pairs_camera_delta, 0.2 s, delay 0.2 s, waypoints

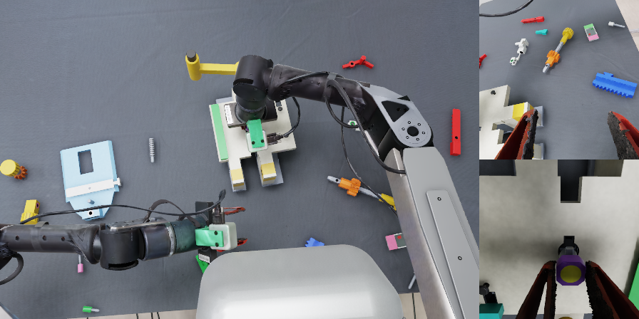R 23 -84 967, -1 29 96, -98 17 -6, 20. L 0 126 801, 84 -6 53, 7 100 1, 55. Camera 1035, 0 -26 -97

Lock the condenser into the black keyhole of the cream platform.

R: position x=-1 y=+1 z=-3 rotation rx=-0.6 ry=-0.6 rz=+0.7 grip=-20 | L: position x=+0 y=+0 z=+0 rotation rx=-0.1 ry=-0.2 rz=+0.0 grip=+1
